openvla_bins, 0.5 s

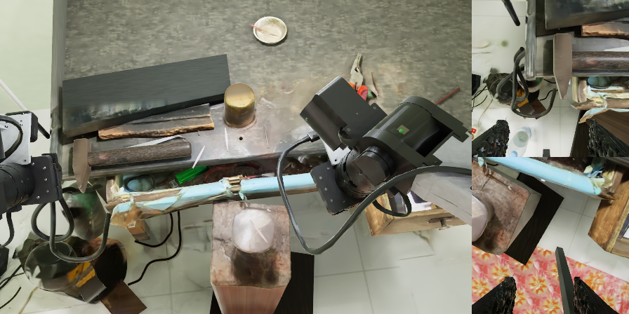R 154 48 715, -4 25 97, 92 -37 13, 41. L -304 26 749, -2 -11 99, 99 -10 1, 57. Camera 836, -1 -41 -91

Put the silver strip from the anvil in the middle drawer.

81 151 155 109 127 111 59 137 127 167 132 127 129 135
